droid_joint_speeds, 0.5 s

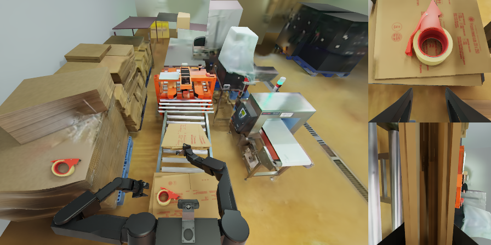R joints -70 6 115 -46 -17 -15 21, 687 -14 988, 89 27 -37, 38 2 92, 29. L joints 52 -81 -74 114 55 -51 -26, 257 258 1069, -1 -61 -79, -100 0 1, 45. Camera -73 45 2155, 67 -4 -74, -2 -100 3

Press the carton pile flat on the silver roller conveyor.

[0.02, -0.01, 0.00, -0.03, 0.00, 0.02, -0.01, 1.00, 0.00, 0.00, 0.00, 0.00, 0.00, 0.00, 0.00, 0.55]
